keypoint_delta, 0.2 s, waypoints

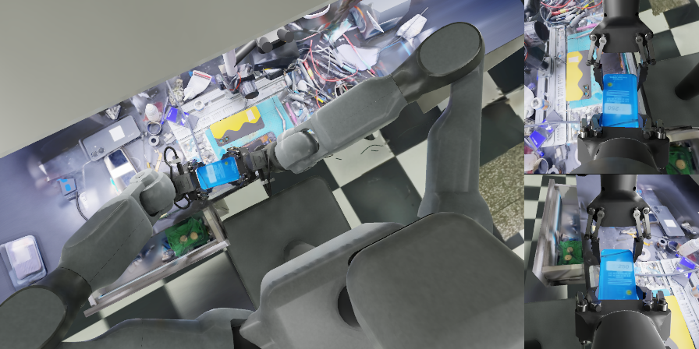R -105 1060 153, -60 80 -5, -31 -17 93, 70. L -158 1057 136, 31 91 27, 31 17 -94, 66. Camera 1144, 0 99 13, 100 0 0

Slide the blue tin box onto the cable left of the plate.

R500500500506503481494497519 L500500500493497519506504480
